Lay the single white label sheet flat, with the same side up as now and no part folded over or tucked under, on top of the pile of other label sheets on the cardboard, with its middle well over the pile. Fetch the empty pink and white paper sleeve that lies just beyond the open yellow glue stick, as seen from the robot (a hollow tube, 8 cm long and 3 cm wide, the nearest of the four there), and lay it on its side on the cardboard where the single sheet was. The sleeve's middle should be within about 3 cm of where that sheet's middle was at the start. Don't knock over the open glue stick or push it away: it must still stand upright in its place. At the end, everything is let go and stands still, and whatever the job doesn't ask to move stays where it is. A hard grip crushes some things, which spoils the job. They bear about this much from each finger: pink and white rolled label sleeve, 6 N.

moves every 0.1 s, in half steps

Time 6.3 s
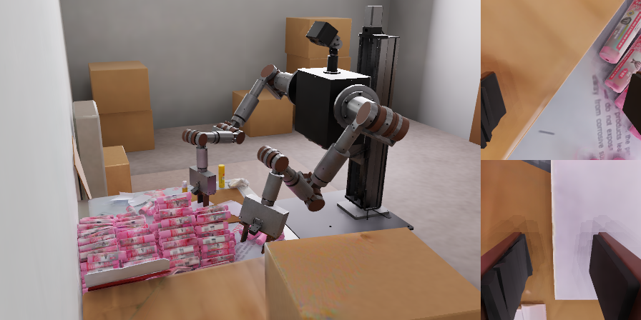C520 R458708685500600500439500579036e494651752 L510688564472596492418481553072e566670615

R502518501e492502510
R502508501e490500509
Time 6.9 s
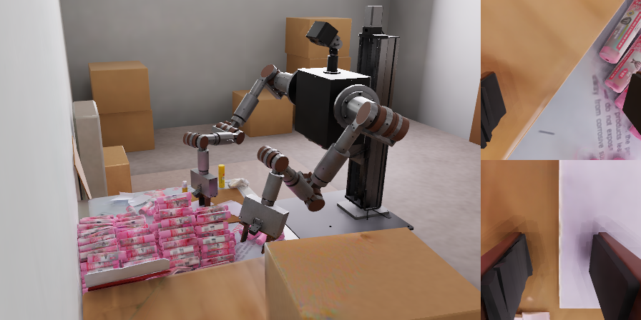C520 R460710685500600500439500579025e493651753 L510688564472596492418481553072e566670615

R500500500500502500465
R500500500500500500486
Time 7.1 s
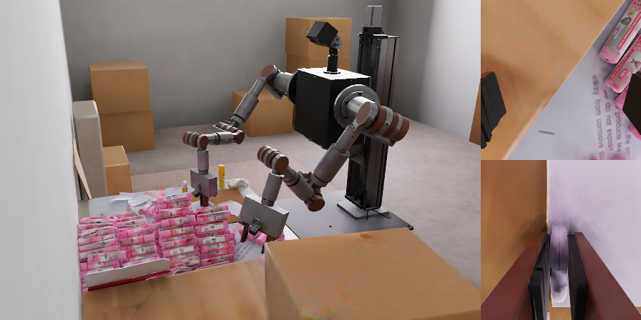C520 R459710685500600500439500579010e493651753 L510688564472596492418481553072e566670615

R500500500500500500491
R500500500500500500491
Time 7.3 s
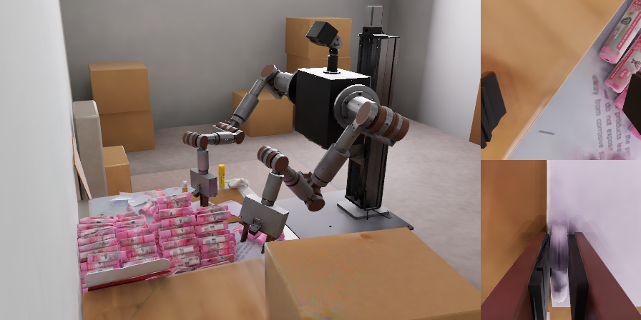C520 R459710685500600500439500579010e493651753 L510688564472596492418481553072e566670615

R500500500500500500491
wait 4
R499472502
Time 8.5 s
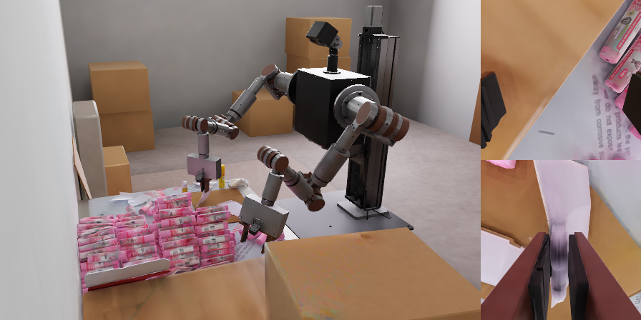C520 R461691686501600500409501541010e486645754 L510688564472596492418481553072e566670615

R538462489499442502491
R545478487499442502491
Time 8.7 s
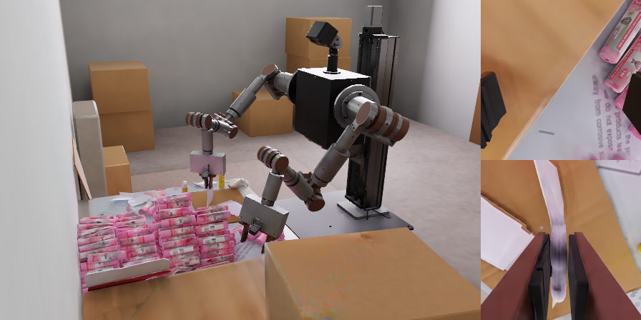C520 R466688685500600500402500520010e486644753 L510688564472596492418481553072e566670615

R551490483500440500491
R554496481500440500491
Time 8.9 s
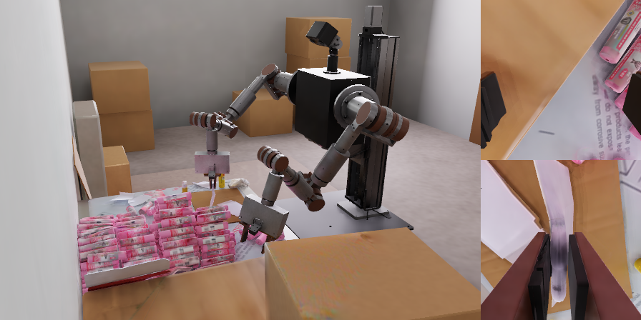C520 R471687684500600501400500496010e486643753 L510688564472596492418481553072e566670615

R556498482500440500491
R556500482500440500491
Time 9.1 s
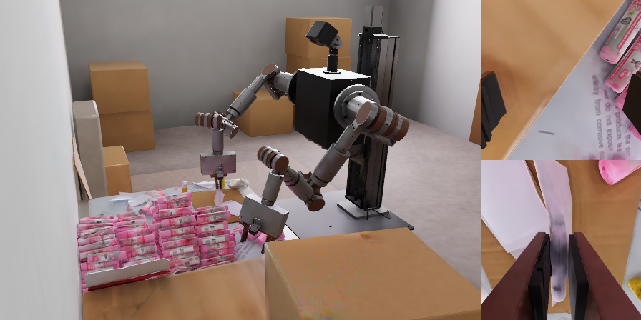C520 R477687682500600501404500473010e486643752 L510688564472596492418481553072e566670615

R554500481500442500491
R550502485500452500491
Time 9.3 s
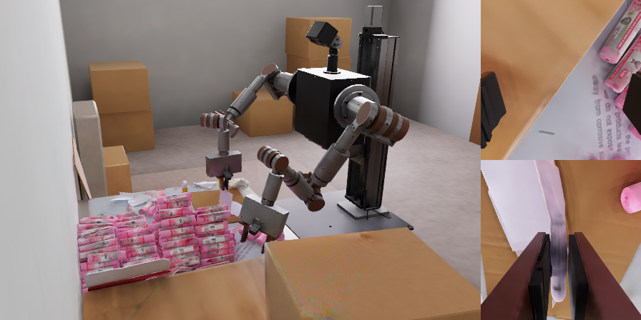C520 R483687680500600501412501453010e487642751 L510688564472596492418481553072e566670615

R548502486500460500491
R527500491500480500491
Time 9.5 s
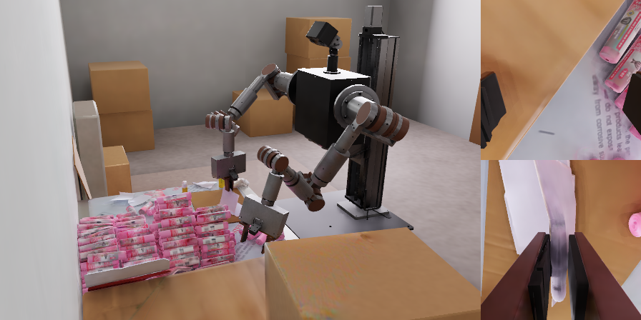C520 R488688679500600501419501442010e488642750 L510688564472596492418481553072e566670615

R505498498
Re492494504
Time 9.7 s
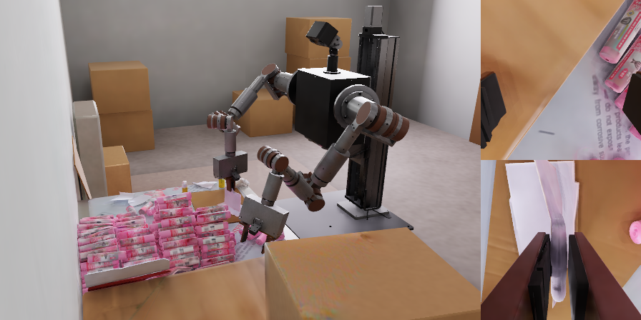C520 R489687678500600500419501441010e488642749 L510688564472596492418481553072e566670615

hold
hold
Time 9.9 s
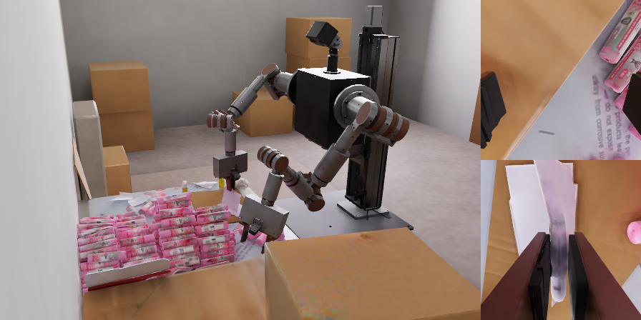C520 R489687678500600500419500441010e488642750 L510688564472596492418481553072e566670615

R515518512
R532538524
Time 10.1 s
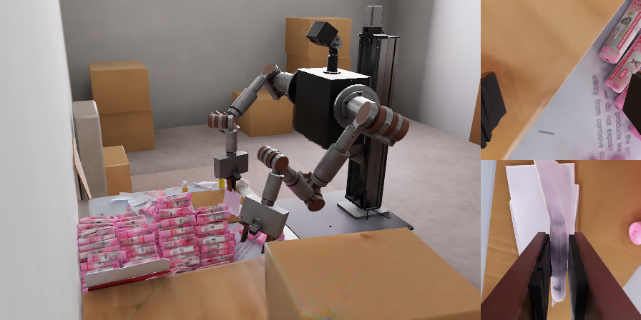C520 R490689679500600500419500441010e489644751 L510688564472596492418481553072e566670615

R542548530
R547550534
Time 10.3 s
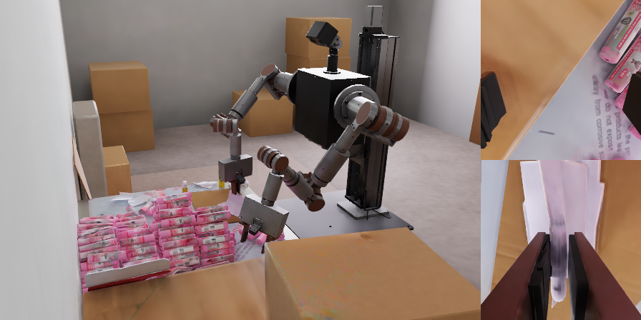C520 R495694682500600500419500441010e490648754 L510688564472596492418481553072e566670615

R538556529
R530562524
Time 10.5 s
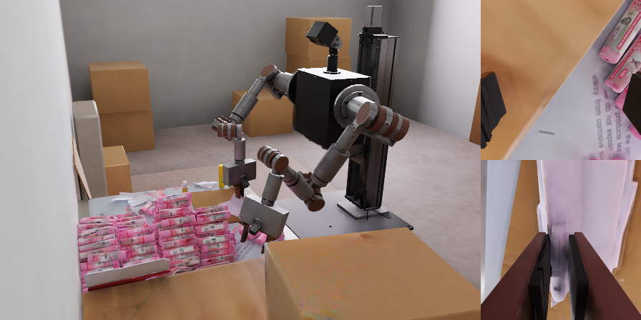C520 R499700685500600500419500441010e492653757 L510688564472596492418481553072e566670615

R520556516
R512548509
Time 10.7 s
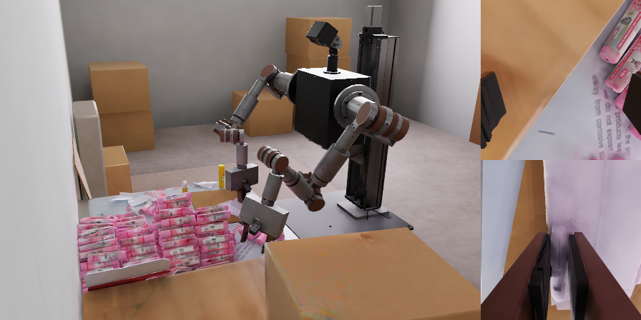C520 R500706686500600499419499441010e494656760 L510688564472596492418481553072e566670615

R506526507
R503506503
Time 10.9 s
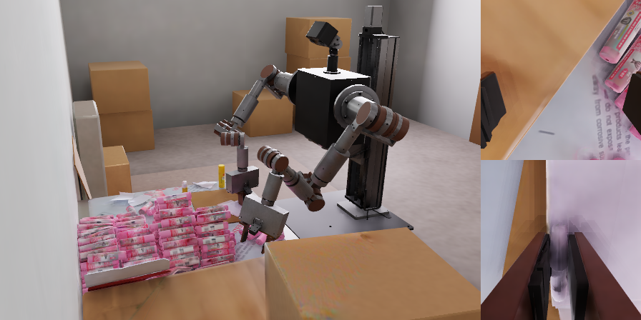C520 R501708687500600500419500441010e494657761 L510688564472596492418481553072e566670615

hold
hold
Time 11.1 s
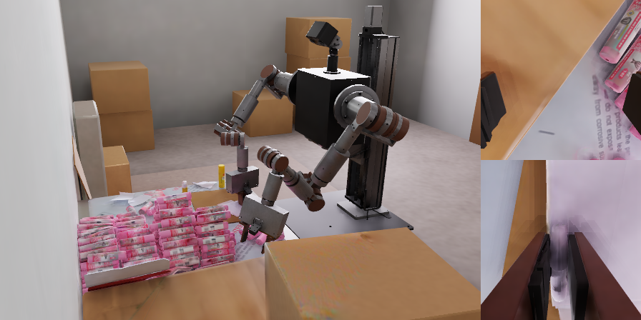C520 R501708687500600500419500441010e494657761 L510688564472596492418481553072e566670615

hold
R500500500500500500531
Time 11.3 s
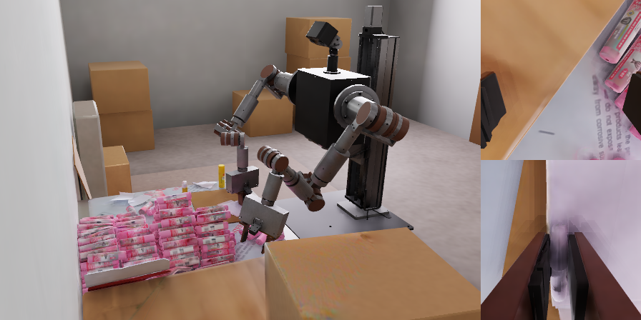C520 R501708687500600500419500441017e494657761 L510688564472596492418481553072e566670615

R500498500500500500531
R491474501500500500516
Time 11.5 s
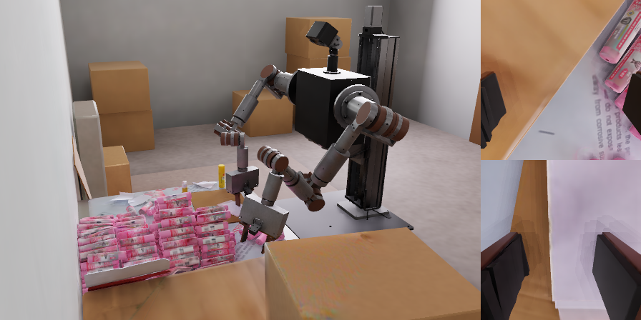C520 R501707687500600500419500441040e494656760 L510688564472596492418481553072e566670615

R480452501
R460434500496512500500
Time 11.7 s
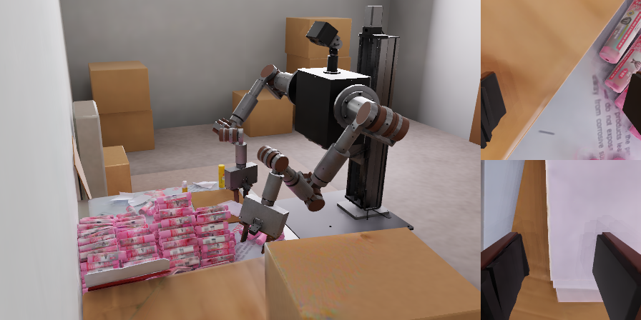C520 R499704688500600501419501441040e492655760 L510688564472596492418481553072e566670615

R444422501491524501500
R420432503489538500500
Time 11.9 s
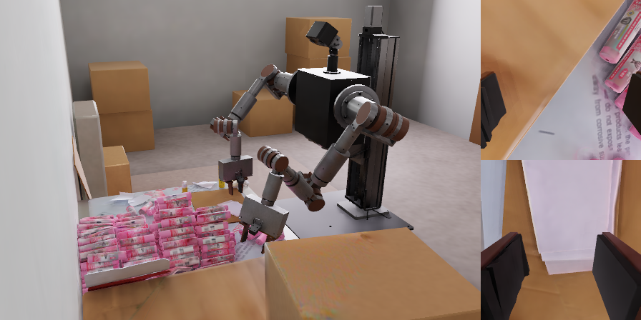C520 R491694688500600496412498452040e488652761 L510688564472596492418481553072e566670615

R402446505487548500500
R393466507485550501500
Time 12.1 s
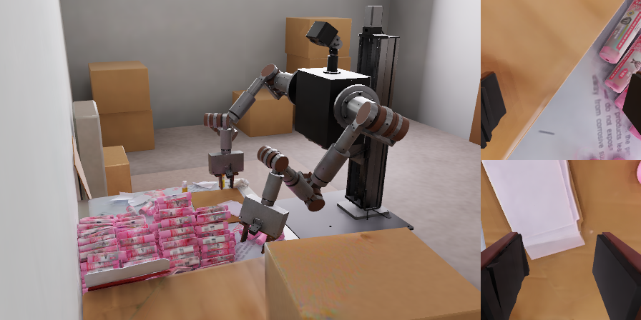C520 R480689688499600491405497470040e485651763 L510688564472596492418481553072e566670615

R388482508485548501500
R388486510485548499500
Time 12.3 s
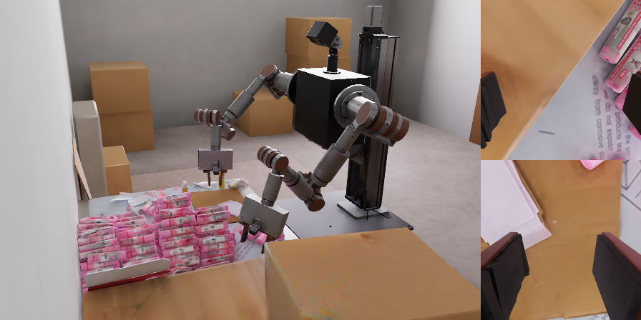C520 R468686688496599485401495488040e482650766 L510688564472596492418481553072e566670615

R387484507485550499500
R388486508485550499500
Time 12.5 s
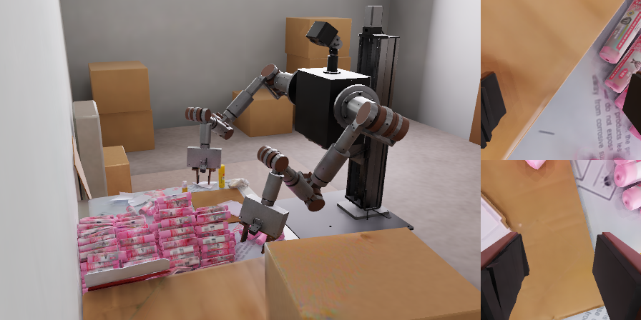C520 R459685689494598482400495503040e480650768 L510688564472596492418481553072e566670615

R388486508485550499500
R388486510487550500500
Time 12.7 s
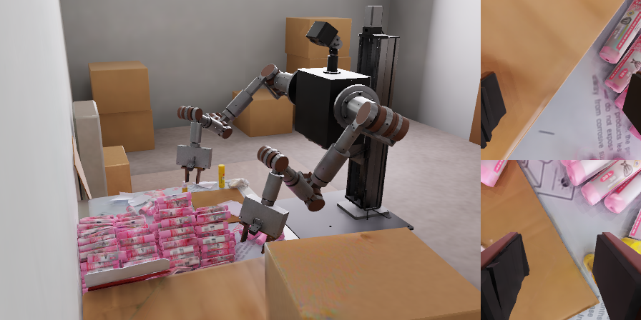C520 R443684690490597477404497527040e478648769 L510688564472596492418481553072e566670615

R386488509487548500500
R393506507490536498500
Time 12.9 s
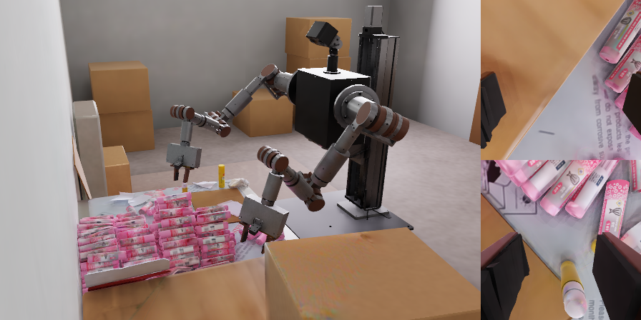C520 R431683691486596475410498543040e476647770 L510688564472596492418481553072e566670615

R397526509492524499500
R424550508496512499500
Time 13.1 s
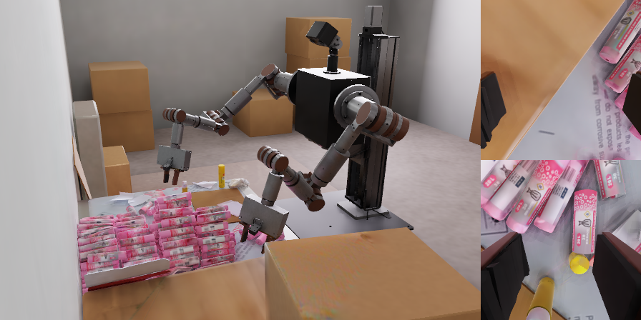C520 R420687691484595473414500550040e474645770 L510688564472596492418481553072e566670615

R451568505
R474560501
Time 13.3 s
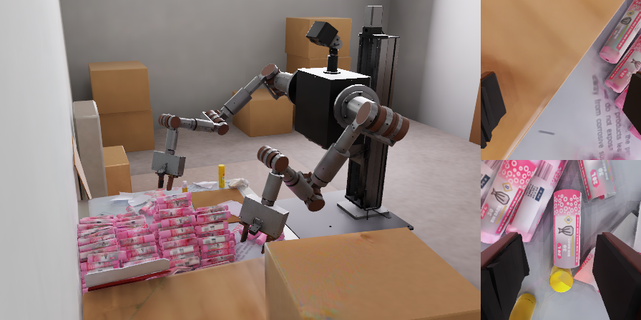C520 R415694693484595474414500551040e474644770 L510688564472596492418481553072e566670615

R490548503
R497526503
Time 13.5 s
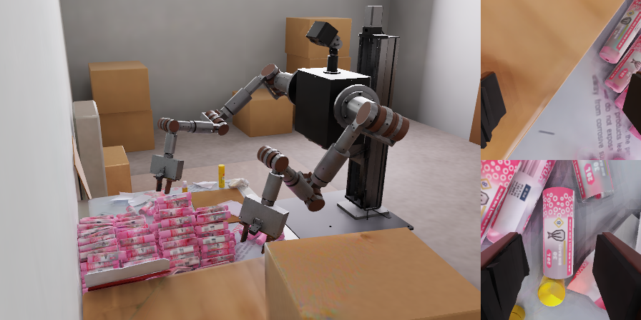C520 R413698693484595474414499551040e474645770 L510688564472596492418481553072e566670615

R500504500
hold
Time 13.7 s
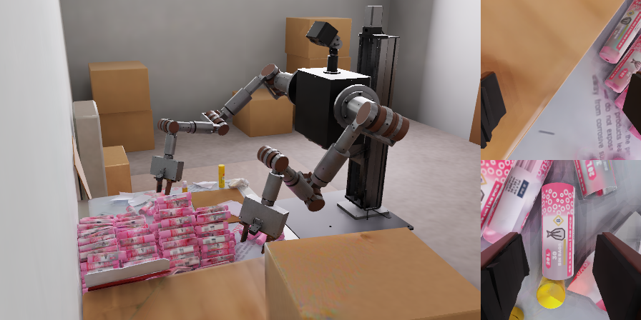C520 R413698693484595474414500552040e474645770 L510688564472596492418481553072e566670615

hold
R501516496
R502532494
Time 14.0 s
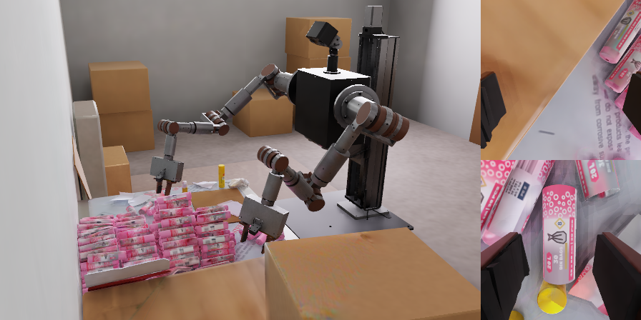C520 R413700692484595473414500551040e475645769 L510688564472596492418481553072e566670615

R504540495500502500500
R501542496
